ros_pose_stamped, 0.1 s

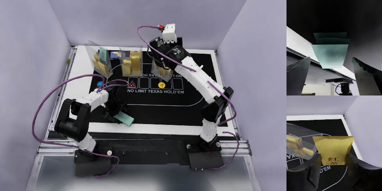R 413 -162 347, 79 -53 -30, -41 -82 40, 51. L 206 151 37, -8 -14 -99, 83 -56 1, 86. Camera -147 67 933, 48 -6 -88, -8 -100 2
right_pose: {position: {x: 0.4131, y: -0.1618, z: 0.3473}, orientation: {x: 0.803, y: -0.066, z: 0.517, w: 0.291}}
right_gripper: {position: 0.0513}
left_pose: {position: {x: 0.2061, y: 0.1509, z: 0.0373}, orientation: {x: 0.880, y: 0.468, z: -0.070, w: 0.042}}
left_gripper: {position: 0.0856}

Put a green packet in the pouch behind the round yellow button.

right_pose: {position: {x: 0.4668, y: -0.1568, z: 0.3766}, orientation: {x: 0.725, y: -0.247, z: 0.603, w: 0.223}}
right_gripper: {position: 0.0353}
left_pose: {position: {x: 0.2061, y: 0.1508, z: 0.0373}, orientation: {x: 0.880, y: 0.468, z: -0.070, w: 0.041}}
left_gripper: {position: 0.0859}
